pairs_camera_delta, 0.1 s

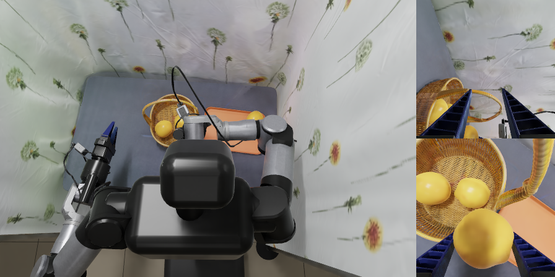R -65 -46 1220, -11 -15 98, 89 -46 2, 79. L -370 -48 1102, 17 -90 39, 8 -38 -92, 50. Camera 1289, 0 -30 -95

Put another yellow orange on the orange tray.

R: position x=+28 y=-9 z=+1 rotation rx=-4.6 ry=-0.2 rz=-0.4 grip=-41 | L: rotation rx=+0.0 ry=-0.1 rz=+0.0
